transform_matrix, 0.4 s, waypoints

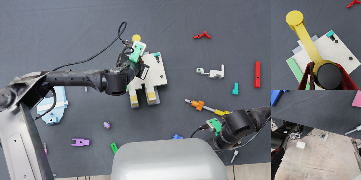R 151 -249 155, -28 2 -96, 21 -97 -8, 99. L 491 4 230, 55 -35 -76, -53 -85 0, 28. Camera 169 47 1035, 26 -3 -97, -10 -99 0
right matrix: 0.936 0.210 -0.284 0.151 0.223 -0.975 0.017 -0.249 -0.273 -0.079 -0.959 0.155; gripper: 0.099
left matrix: 0.641 -0.533 0.552 0.491 -0.405 -0.846 -0.347 0.004 0.652 0.000 -0.758 0.230; gripper: 0.028

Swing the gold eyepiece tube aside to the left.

left matrix: 0.618 -0.588 0.523 0.494 -0.449 -0.809 -0.380 0.029 0.646 0.000 -0.763 0.230; gripper: 0.025
